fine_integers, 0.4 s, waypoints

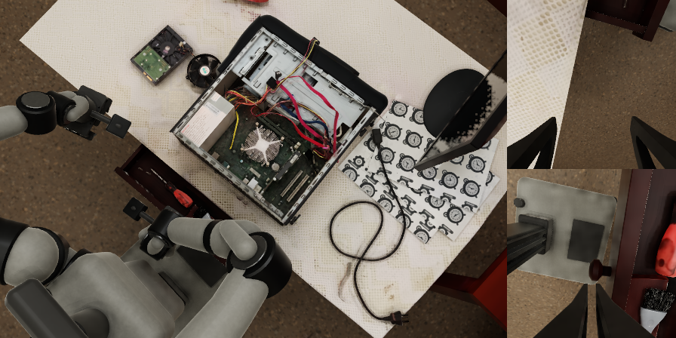R 115 97 5, -8 16 -98, 98 21 -5, 7. L 182 386 116, 0 -1 -100, -93 -36 1, 59. Camera 263 -69 1128, 11 11 -99, 72 -69 0
11496,9742,478,-18778,-23034,-1144,652,18164,38617,11569,25880,-17682,-13,5935

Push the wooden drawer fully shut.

9494,8761,-4882,-18088,-23551,-714,0,18157,38619,11558,25901,-17662,-27,6005
